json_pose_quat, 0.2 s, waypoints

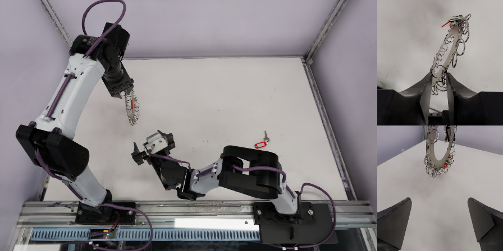R 227 163 142, 86 51 9, 51 -86 2, 87. L 349 239 245, 38 19 -90, 51 -86 3, 22. Camera -122 9 848, 49 1 -87, 0 -100 -1
{"right": {"position": [0.227, 0.163, 0.142], "rotation": [0.186, -0.650, -0.186, -0.713], "gripper": 0.087}, "left": {"position": [0.349, 0.239, 0.245], "rotation": [0.041, -0.940, -0.260, -0.216], "gripper": 0.022}}

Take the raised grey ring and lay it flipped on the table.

{"right": {"position": [0.224, 0.162, 0.140], "rotation": [0.188, -0.650, -0.182, -0.714], "gripper": 0.088}, "left": {"position": [0.349, 0.238, 0.247], "rotation": [0.037, -0.940, -0.259, -0.219], "gripper": 0.000}}
